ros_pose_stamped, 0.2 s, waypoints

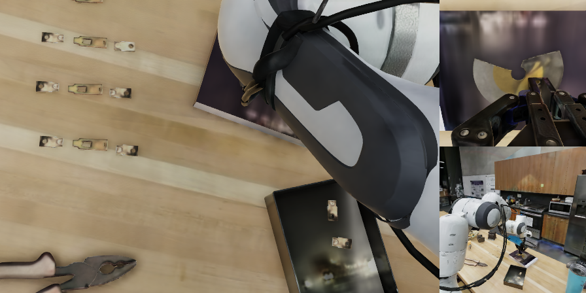R 602 -58 34, 1 -1 -100, 35 94 -1, 11. Camera 297 206 695, 27 -27 -92, -7 -96 26
pose: {position: {x: 0.6015, y: -0.0578, z: 0.0342}, orientation: {x: 0.177, y: 0.984, z: -0.005, w: 0.005}}
gripper: {position: 0.0112}

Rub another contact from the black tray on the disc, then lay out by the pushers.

pose: {position: {x: 0.6015, y: -0.0671, z: 0.0282}, orientation: {x: 0.440, y: 0.898, z: -0.001, w: 0.001}}
gripper: {position: 0.0000}
